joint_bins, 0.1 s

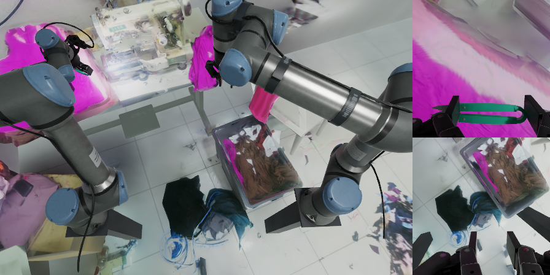R joints -30 -98 -77 -101 89 -286, 377 -90 359, -3 -8 -100, -26 -96 9, 35. L joints -69 -113 -103 -34 84 45, 680 574 110, 35 3 -94, -40 -90 -18, 71. Camera -173 7 1049, 44 -2 -90, -4 -100 1

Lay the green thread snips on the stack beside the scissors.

128 128 128 128 128 128 101 128 128 128 128 128 128 180
